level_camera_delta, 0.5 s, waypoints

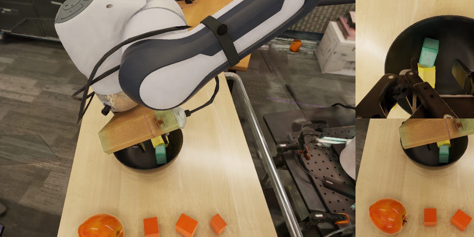R -56 482 351, 23 97 6, -93 24 -28, 52. Camera 552, 0 75 66, 100 0 0

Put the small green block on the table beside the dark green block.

R509536503500500502501
